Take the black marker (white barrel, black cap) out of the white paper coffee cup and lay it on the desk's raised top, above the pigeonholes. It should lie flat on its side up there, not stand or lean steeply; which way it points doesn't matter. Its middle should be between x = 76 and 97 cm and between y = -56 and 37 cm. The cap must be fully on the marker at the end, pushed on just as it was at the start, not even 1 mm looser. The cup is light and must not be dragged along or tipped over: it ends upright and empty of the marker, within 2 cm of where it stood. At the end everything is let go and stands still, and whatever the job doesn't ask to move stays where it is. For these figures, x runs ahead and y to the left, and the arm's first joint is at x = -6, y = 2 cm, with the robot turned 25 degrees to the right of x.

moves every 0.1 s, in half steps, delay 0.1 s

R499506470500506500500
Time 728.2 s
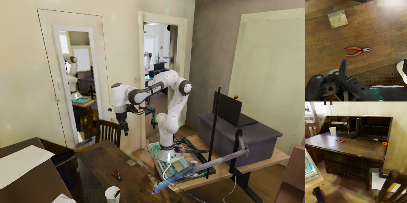C520 R453650496508600503547499412088e553574551

R500514442499512502500
R499518415499516502500
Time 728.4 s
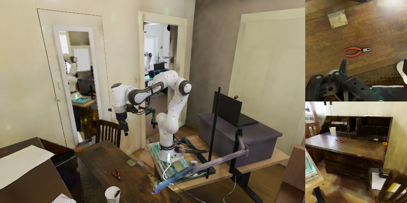C520 R453650495508600503546499411088e553574551

R497522398499520502500
R494522393499520502500
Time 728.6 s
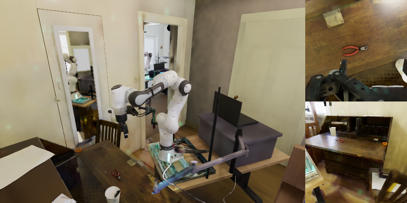C520 R454652489507600503542499409088e551573549

R491520393499522502500
R490520392497522503500
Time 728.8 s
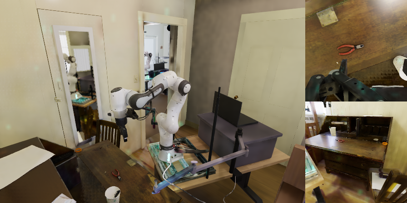C520 R454654483506600503538500408088e549573547

R490522392496524502500
R490524392496524502500
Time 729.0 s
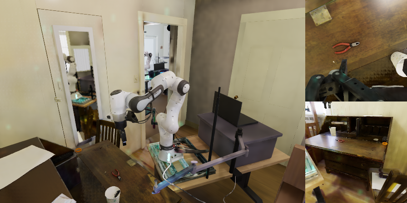C520 R454656476505600503533501406088e546572545

R491526393497526500500
R491528393497526500500
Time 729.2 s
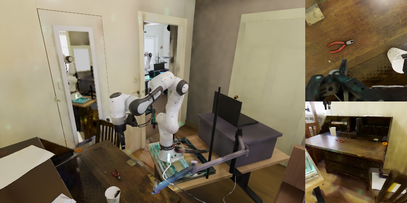C520 R454658469504600502528501404088e543572543

R491530393497526500500
R490534394497526500500
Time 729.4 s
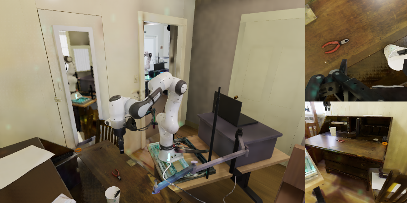C520 R454661462504600502522501402088e539571540

R492538396497526500500
R489540399499526502500
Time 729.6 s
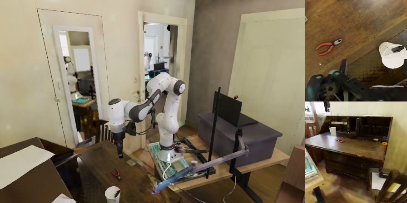C520 R454664455504600500516500401088e535571537

R488544403500526503500
R487546405502528504500
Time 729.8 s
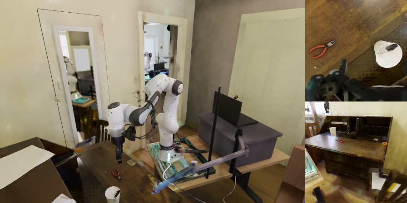C520 R454667448503600500510499400088e531571535

R487546410500526503500
R487534429500520503500
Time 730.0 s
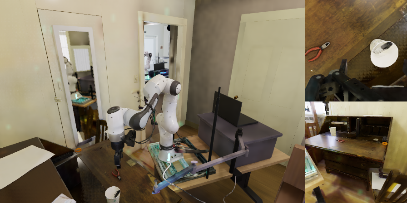C520 R454671442502600500503500400088e526572532

R488530440500518503500
R487526450500518503500
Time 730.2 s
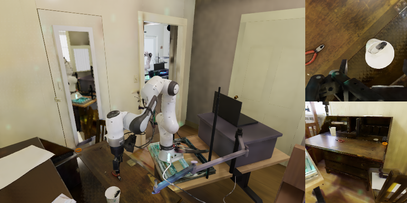C520 R454675438502600500498500400088e522573529

R489522454500516503500
R491520458500514503500
